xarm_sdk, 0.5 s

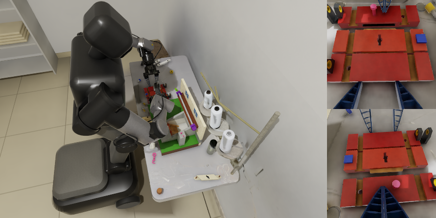R 268 185 24, 0 73 -69, 100 0 1, 0. L 273 330 13, 4 -71 -70, -100 -5 -1, 47. Camera 115 -677 1085, 14 58 -80, 97 -23 0
right.set_servo_cartesian([267.7, 184.9, 24.2, 179.3, -46.6, 90.6])
right.set_gripper_position(0)
left.set_servo_cartesian([272.6, 329.6, 13.0, -179.3, -45.4, -87.7])
left.set_gripper_position(399)

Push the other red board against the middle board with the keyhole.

right.set_servo_cartesian([266.4, 179.4, 17.2, 179.6, -45.5, 90.5])
left.set_servo_cartesian([272.1, 311.2, 12.6, -179.6, -45.0, -87.8])
left.set_gripper_position(391)
